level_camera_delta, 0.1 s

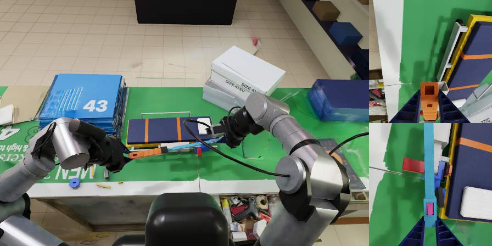R 164 746 462, -43 90 10, -25 -23 94, 15. L -174 714 364, 30 90 31, -26 -24 94, 23. Camera 922, 3 81 59, 100 -4 0

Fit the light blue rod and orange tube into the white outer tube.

R486499497500500500485 L500500500500500500477
